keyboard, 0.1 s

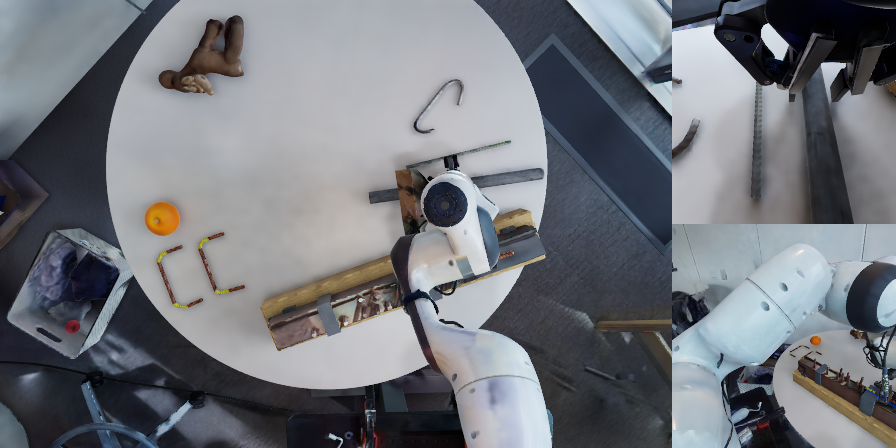R 252 1083 -55, 28 96 4, 15 0 -99, 47. Camera 1100, -1 99 -13, 100 1 0

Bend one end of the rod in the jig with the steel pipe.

> x1
